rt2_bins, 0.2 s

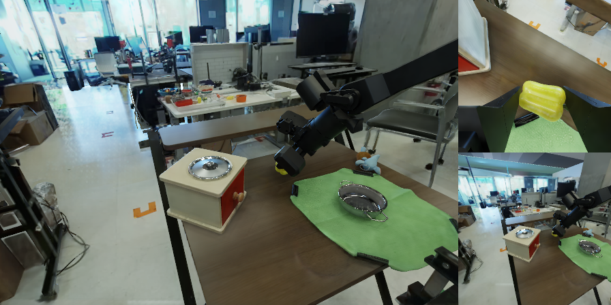R 622 145 78, 57 24 -79, 52 -84 12, 52. Camera 192 457 372, 83 -30 -46, -35 -93 -3

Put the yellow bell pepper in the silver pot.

0 127 127 128 128 128 128 220
